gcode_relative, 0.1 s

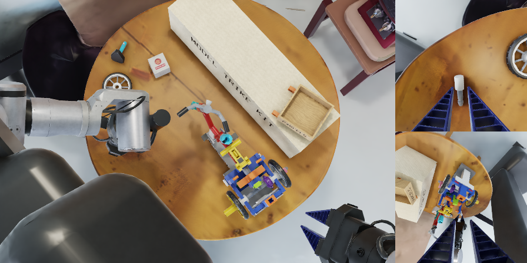R 319 -194 276, -7 48 -87, -87 -45 -18, 27. L 155 247 29, -17 24 -96, 86 51 -3, 26. Camera 166 -33 1312, 11 12 -99, 74 -67 0

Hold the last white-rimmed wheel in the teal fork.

T1 G91 G1 X0.0 Y0.0 Z0.0 A0.0 B0.0 C0.0 S27.1
T2 G91 G1 X2.3 Y-2.8 Z11.0 A0.0 B0.0 C0.0 S25.2
